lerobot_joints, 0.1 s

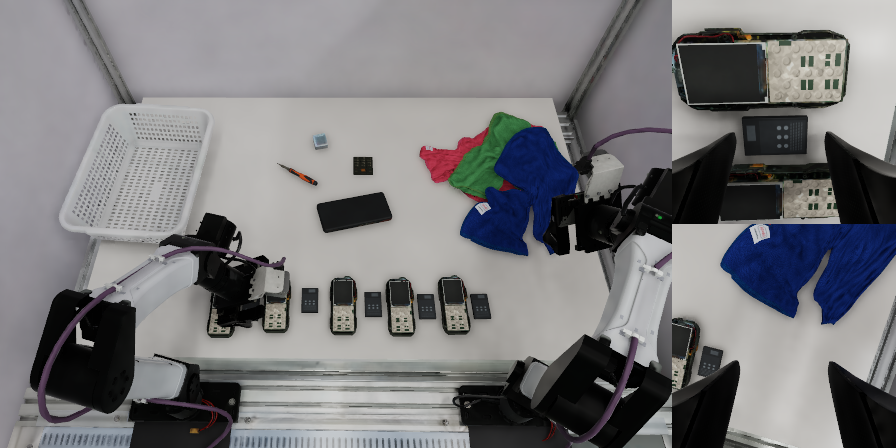R joints -32 69 63 -52 -31 -38, 272 -391 188, 66 20 -72, 27 -96 -2, 70. L joints -15 77 36 -42 30 72, 185 201 24, -2 -51 -86, -100 -1 3, 70. Camera -171 11 964, 50 2 -86, 1 -100 -1
{"right_j1.pos": -32.3, "right_j2.pos": 68.8, "right_j3.pos": 62.5, "right_j4.pos": -51.6, "right_j5.pos": -31.5, "right_j6.pos": -38.0, "right_grip.pos": 82, "left_j1.pos": -14.8, "left_j2.pos": 77.4, "left_j3.pos": 36.2, "left_j4.pos": -42.2, "left_j5.pos": 29.6, "left_j6.pos": 72.2, "left_grip.pos": 83}

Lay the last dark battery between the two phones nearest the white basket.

{"right_j1.pos": -32.3, "right_j2.pos": 68.8, "right_j3.pos": 62.5, "right_j4.pos": -51.6, "right_j5.pos": -31.5, "right_j6.pos": -38.0, "right_grip.pos": 83, "left_j1.pos": -10.7, "left_j2.pos": 69.3, "left_j3.pos": 45.8, "left_j4.pos": -56.1, "left_j5.pos": 29.6, "left_j6.pos": 69.2, "left_grip.pos": 83}
